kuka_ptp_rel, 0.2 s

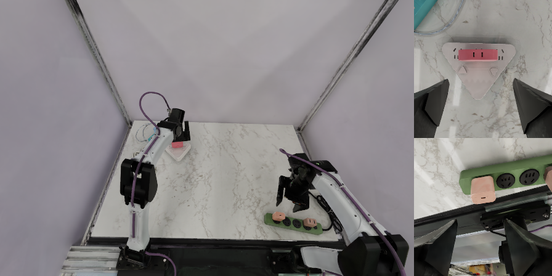R joints 4 81 66 -77 0 25, 191 -274 145, -2 0 -100, -34 -94 0, 64. L joints -12 124 111 -42 -14 -18, 524 224 137, 58 11 -80, 18 -98 -1, 85. Camera -41 72 876, 62 -1 -79, 2 -100 3

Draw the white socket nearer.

R: GRIP(63.6)
L: PTP_REL {A1 1.45, A2 6.40, A3 8.13, A4 -4.20, A5 2.05, A6 1.12}
